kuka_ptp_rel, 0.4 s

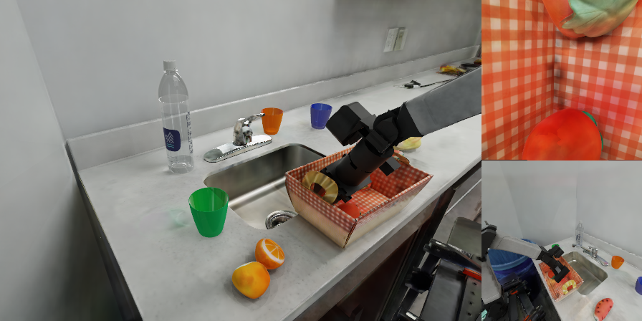R joints 2 97 54 -20 6 91, 384 40 22, 46 -8 -89, -89 -2 -46, 12. Camera 87 469 418, 69 -51 -50, -59 -81 1

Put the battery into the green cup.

PTP_REL {A1 0.63, A2 -1.97, A3 0.85, A4 -2.45, A5 0.13, A6 0.57}
GRIP(5.9)
